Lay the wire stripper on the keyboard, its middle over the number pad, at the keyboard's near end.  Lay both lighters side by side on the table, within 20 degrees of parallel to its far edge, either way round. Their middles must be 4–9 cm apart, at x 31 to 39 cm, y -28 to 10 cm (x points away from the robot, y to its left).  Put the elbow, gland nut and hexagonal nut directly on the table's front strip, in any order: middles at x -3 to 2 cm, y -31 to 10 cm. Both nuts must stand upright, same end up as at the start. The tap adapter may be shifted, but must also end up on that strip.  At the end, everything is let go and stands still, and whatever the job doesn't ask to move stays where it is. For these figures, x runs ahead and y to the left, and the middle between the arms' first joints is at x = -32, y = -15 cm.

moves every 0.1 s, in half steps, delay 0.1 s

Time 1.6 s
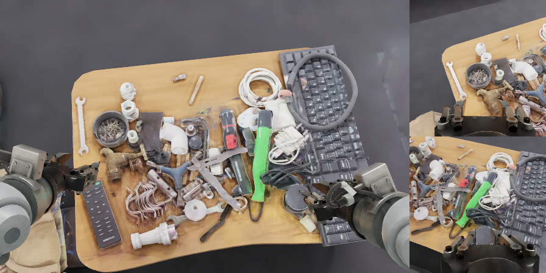C569 R540727313473587541587505549026e644658249 L443729329518583553596498471055e376648220

R427530506477490486500e431504648 L512516591481506512500e522418665
R433526508481490488500 L505512597483506513500e534410660
R437526504481492492500 L500510594485506513500e546414641
R439518513485494493500 L499512580489504511500
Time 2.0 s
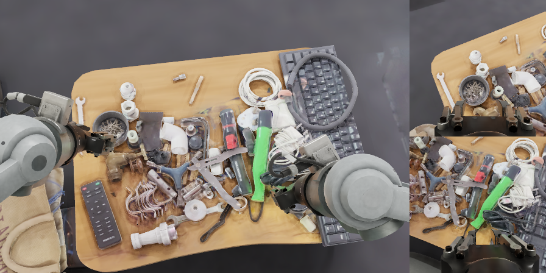C569 R527732314478594525585506553026e631658274 L449731346516589542594499466055e381636247

R441518511483494492500e430478586 L506516569487502509500
R439518511483492492500e426466586 L514516569485504507500e573430605
R446520515485494491500 L510510573489504507500
R451520508489496493500 L500510566493502507500
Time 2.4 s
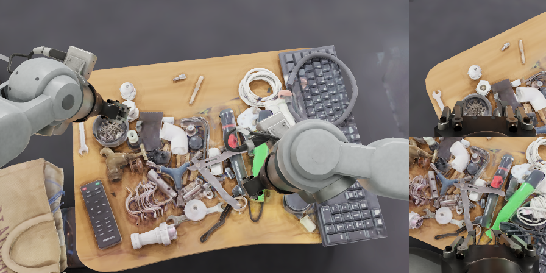C569 R516735316482598512583508555026e618655289 L453734358514594532593499463055e394624267

R459514508492498495500 L501510552494500503500e565462560
R467512505494498497500e459464536 L502506544496500504500e558468549
R475508508496498498500e465454535 L498502540498502504500
R490508503 L500502524
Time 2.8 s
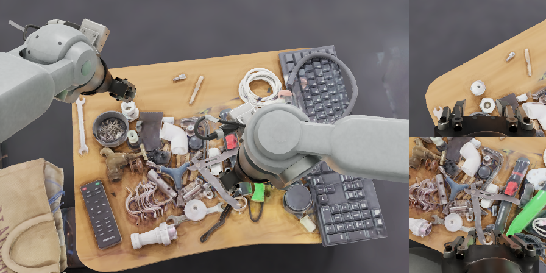C569 R509737318484598508583509556026e609651297 L455736367513595528592499461055e405618278

R490508499 L498504520e532480521
R486506501e480470516 L503506516e538474523
R486504503e480460518 L500500518
R494504503 L499500516
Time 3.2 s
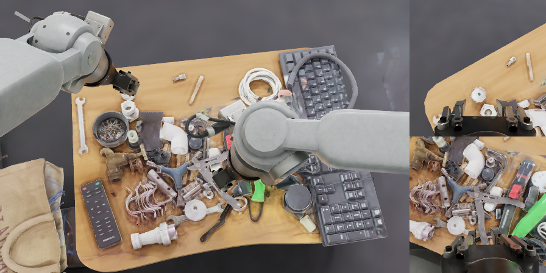C569 R506738319484598508583509556026e606646300 L456737370513595528592499461055e412615282

R494506499 L501502514e531482515
R490504499 L505504512e538476519
R490504499e483470513 L499500514
R490504499e481462514 L497498514
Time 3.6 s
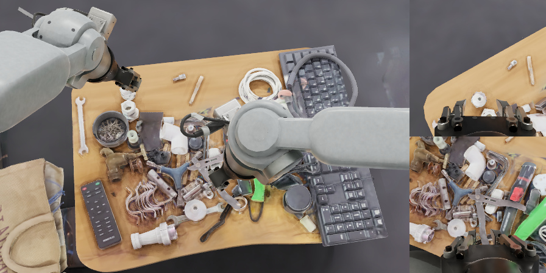C569 R504739318484598507583509556026e603643302 L456738372512595528592499461055e416612284

L499498508e521488508
R500504498 Le519488508
L498498504
hold
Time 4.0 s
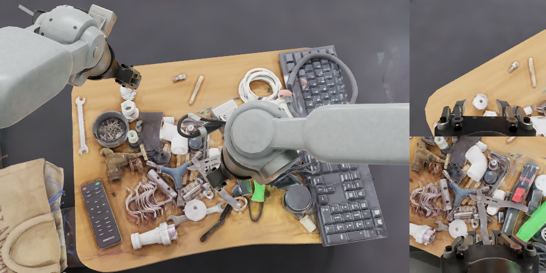C569 R504739319485599508583508556026e602639303 L456738373512595528592499461055e419611285

hold
hold
hold
R502520498 L502516498
R502540498 L502532496
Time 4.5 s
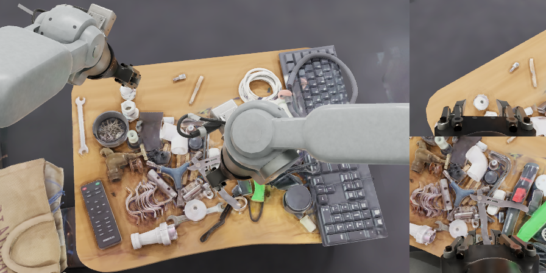C569 R504740319485598508583508556026e601640303 L456738373513595529592499461055e419612286

R504550496 L501544492
R502546498e485498507 L498544496e529512517
R502534498e483484509 L498536500e531506517
R506526501 L496530500
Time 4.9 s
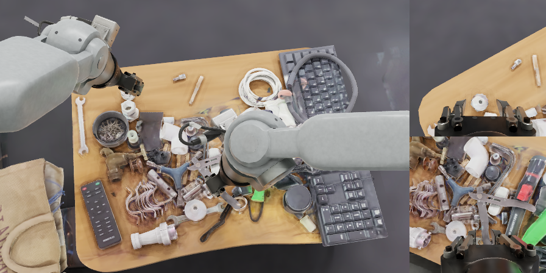C569 R504749318484599507583509556026e600642304 L457746372513595528592499461055e422614288

R504514500 L496522502
R500506500 L500520498
R500502500500500500474e485470509 L500510500500500500460
R500500498500500500474e483462511 L500504500500500502460e516492505
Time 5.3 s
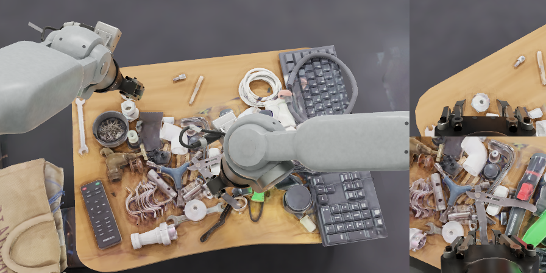C569 R504750318484598507583509555017e599640305 L457750372512595528592499462044e424616289

R506500501500498498483 L500500500500500502460e518488506
R502502496498498498486 L500498500500500500472
R500500500500500500486 L498498500500500500472
R500500502500500500486e485466507 L498498500500500500472
